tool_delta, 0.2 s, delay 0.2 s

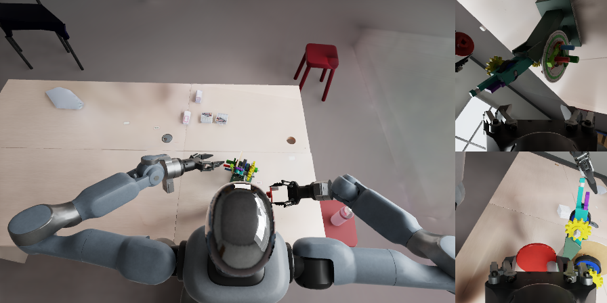R 192 1026 413, -80 58 15, -5 -31 95, 64. L -31 957 546, 79 42 45, -61 46 65, 80. Camera 1247, 1 85 52, 100 -1 0

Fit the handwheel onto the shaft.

R509538517491505531458 L500500500500500500501
